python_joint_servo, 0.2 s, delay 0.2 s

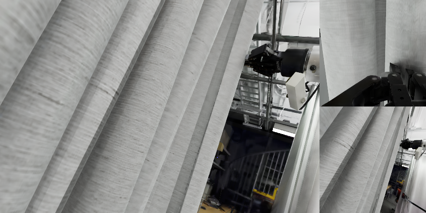R joints 11 -50 -16 -138 -10 181 -1, 476 -69 823, 100 1 0, -1 100 0, 10. Camera 231 461 470, 65 -73 20, -74 -54 41
arm.servo_j([0.199, -0.868, -0.283, -2.409, -0.183, 3.150, -0.022])
arm.gripper.move(0.010)

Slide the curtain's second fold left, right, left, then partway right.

arm.servo_j([0.195, -0.869, -0.274, -2.414, -0.181, 3.155, -0.017])
arm.gripper.move(0.000)
